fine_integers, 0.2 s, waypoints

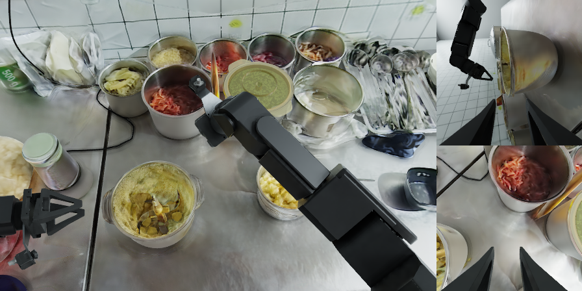R 567 17 180, 46 34 -82, 63 -77 3, 33. L 401 301 146, 15 -97 -21, -3 20 -98, 40. Camera 106 28 790, 56 -4 -83, -7 -100 0
56714,1746,18012,-26749,-9740,-8512,3328,40065,30055,14598,-1858,23595,-19130,3978

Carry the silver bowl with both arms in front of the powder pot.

53901,4685,17450,-26018,-11137,-8008,3458,40030,29821,14632,-1921,23531,-19151,3938
